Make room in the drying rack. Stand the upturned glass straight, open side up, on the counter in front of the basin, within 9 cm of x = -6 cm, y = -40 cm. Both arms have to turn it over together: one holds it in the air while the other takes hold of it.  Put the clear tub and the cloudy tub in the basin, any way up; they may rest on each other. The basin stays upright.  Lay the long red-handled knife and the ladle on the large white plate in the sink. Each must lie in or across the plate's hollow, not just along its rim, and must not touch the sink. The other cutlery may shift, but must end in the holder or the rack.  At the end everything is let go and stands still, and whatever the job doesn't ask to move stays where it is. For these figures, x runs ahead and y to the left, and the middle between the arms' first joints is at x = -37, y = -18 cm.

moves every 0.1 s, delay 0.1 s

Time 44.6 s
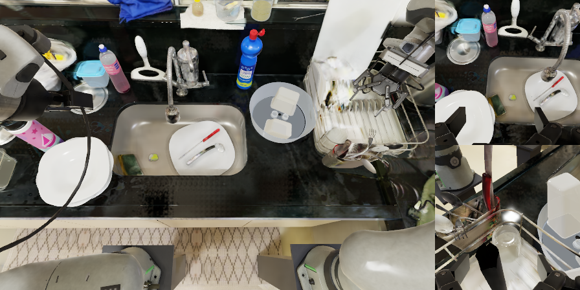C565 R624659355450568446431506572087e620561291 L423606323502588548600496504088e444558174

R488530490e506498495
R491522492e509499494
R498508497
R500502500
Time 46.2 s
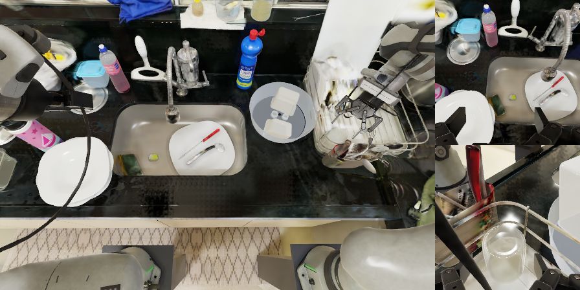C565 R613677345447565445431505572080e623561289 L423606323502588548600496504088e444558174

R491511489
R492511489
R494505495
R497501498
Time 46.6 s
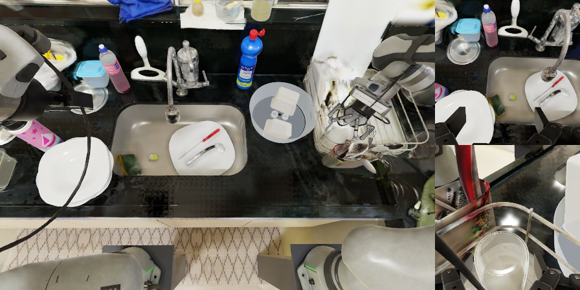C565 R609681341447565445431505572080e625560288 L423606323502588548600496504088e444558174

R501498500
Re504501499
R500499500500500501460
R500499500499500501460
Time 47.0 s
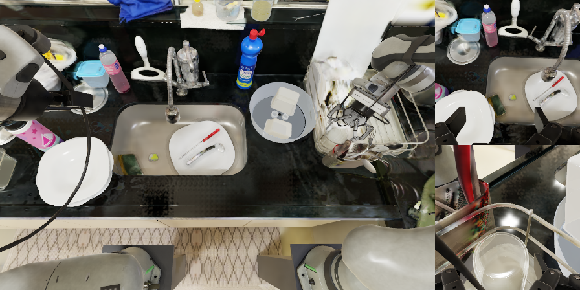C565 R609680341447565446432505573078e625560287 L423606323502588548600496504088e444558174

R500500500499500500460
R499500500500500500460
R500500500500500500460
R501500499500500500460
